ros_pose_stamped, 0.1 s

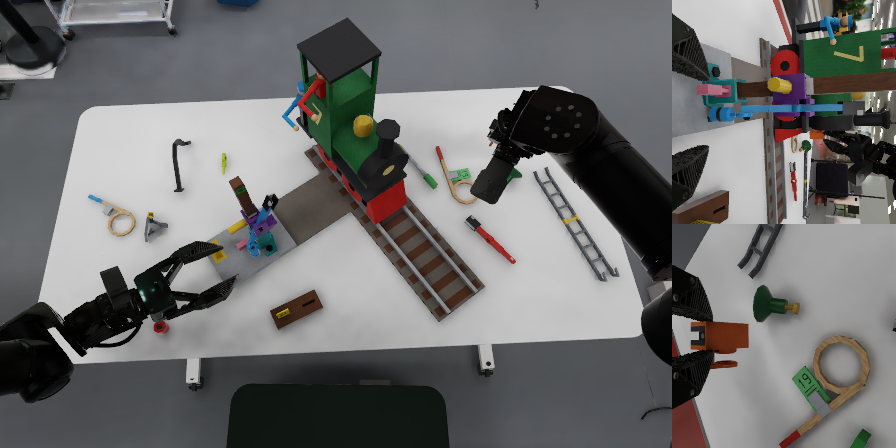R 659 -357 96, 44 -27 -86, 53 85 -1, 27. L 415 201 67, 52 -82 -24, -85 -53 -3, 61. Camera 161 -12 856, 39 1 -92, 0 -100 -1
right_pose: {position: {x: 0.6594, y: -0.3568, z: 0.0958}, orientation: {x: 0.262, y: 0.927, z: -0.075, w: 0.257}}
right_gripper: {position: 0.0273}
left_pose: {position: {x: 0.4155, y: 0.2007, z: 0.0668}, orientation: {x: 0.685, y: -0.391, z: 0.542, w: 0.290}}
left_gripper: {position: 0.0614}

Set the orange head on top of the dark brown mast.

right_pose: {position: {x: 0.6551, y: -0.3512, z: 0.1322}, orientation: {x: 0.248, y: 0.928, z: -0.066, w: 0.269}}
right_gripper: {position: 0.0000}
left_pose: {position: {x: 0.4152, y: 0.2006, z: 0.0667}, orientation: {x: 0.685, y: -0.391, z: 0.542, w: 0.290}}
left_gripper: {position: 0.0626}
